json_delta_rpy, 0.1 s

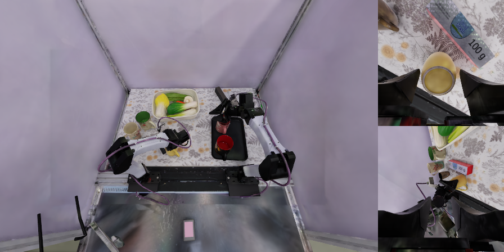R 295 -116 281, 40 78 -49, -21 -44 -87, 46. L 193 149 84, 48 32 -82, 56 -83 0, 86. Camera -181 11 972, 51 1 -86, 1 -100 -1

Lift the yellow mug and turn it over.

{"right": {"position": {"x": 1.3, "y": 0.7, "z": 2.9}, "rotation": {"roll": 1.2, "pitch": -0.1, "yaw": 0.0}}, "left": {"grip": 1.00}}
